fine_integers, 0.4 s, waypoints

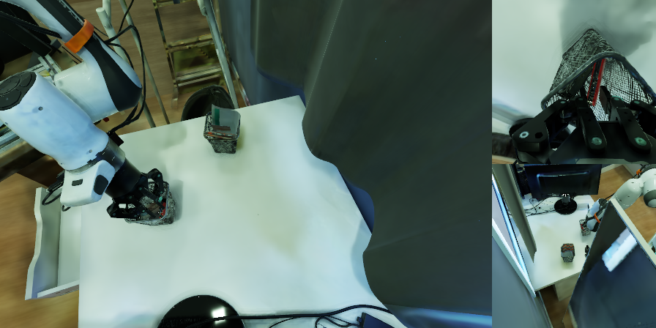R 544 218 82, 36 5 -93, -8 100 2, 25. Camera 801 272 628, -32 31 -89, 69 73 1
54369,21760,8158,-1131,27695,438,2451

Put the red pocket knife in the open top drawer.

54980,22024,7248,-1139,27595,434,2412
